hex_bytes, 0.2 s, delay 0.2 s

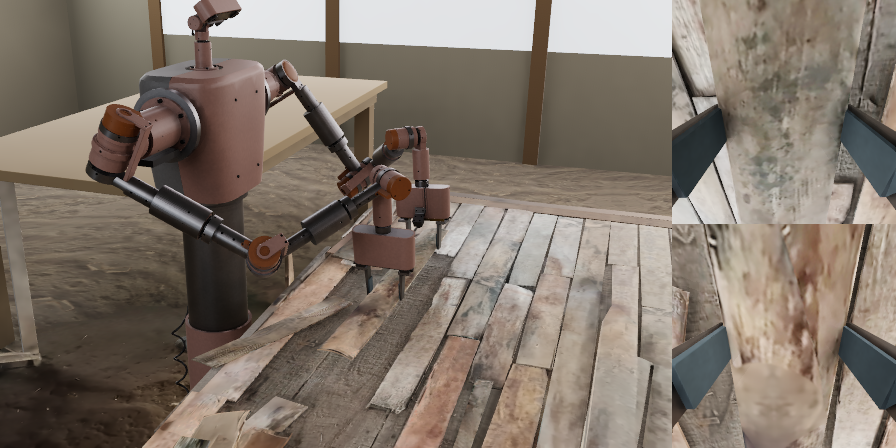R 117 789 1697, 6 100 8, 92 -3 -39, 71. L 237 778 1980, 7 99 -8, -91 10 40, 72. Camera 864, 0 34 94, 100 0 0

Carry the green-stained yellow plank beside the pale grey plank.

81E83586281E8027DC9EE7D37F88617FE7FD7F49B3
